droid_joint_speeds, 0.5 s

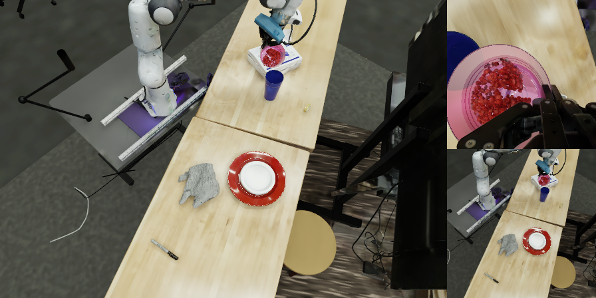R joints 49 6 -1 -97 5 88 -43, 328 408 252, -24 -14 -96, -97 1 24, 4. Camera 869 -465 1190, -30 34 -89, 74 67 0

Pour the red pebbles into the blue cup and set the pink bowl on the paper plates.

[0.00, -0.01, 0.00, 0.00, 0.00, 0.01, 0.00, 1.00]
